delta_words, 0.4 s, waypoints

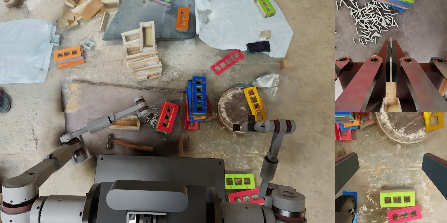R 368 1161 343, 1 97 26, 100 0 -4, 78. L -140 1370 448, 0 100 -1, -12 -1 -99, 1. Camera 1443, -1 94 35, 100 1 0

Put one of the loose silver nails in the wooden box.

R right 0 tipaway 0 L right 3 up 31 near 5 tipaway 0 close 1
